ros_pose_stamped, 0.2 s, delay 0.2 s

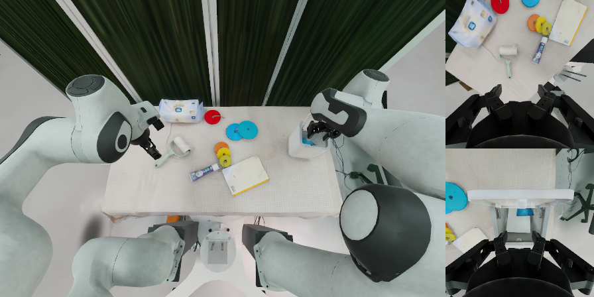R 481 -421 192, -12 1 -99, -9 -100 0, 59. L 350 266 299, -1 -1 -100, -72 -69 1, 85. Camera 129 -9 889, 36 2 -93, 5 -100 0
right_pose: {position: {x: 0.4810, y: -0.4213, z: 0.1918}, orientation: {x: -0.997, y: 0.046, z: 0.062, w: 0.002}}
right_gripper: {position: 0.0592}
left_pose: {position: {x: 0.3496, y: 0.2661, z: 0.2991}, orientation: {x: 0.920, y: -0.392, z: -0.001, w: 0.004}}
left_gripper: {position: 0.0848}

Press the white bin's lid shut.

right_pose: {position: {x: 0.5317, y: -0.4349, z: 0.2799}, orientation: {x: -0.994, y: 0.040, z: 0.039, w: -0.094}}
right_gripper: {position: 0.0503}
left_pose: {position: {x: 0.3496, y: 0.2661, z: 0.2992}, orientation: {x: 0.920, y: -0.392, z: -0.001, w: 0.004}}
left_gripper: {position: 0.0850}
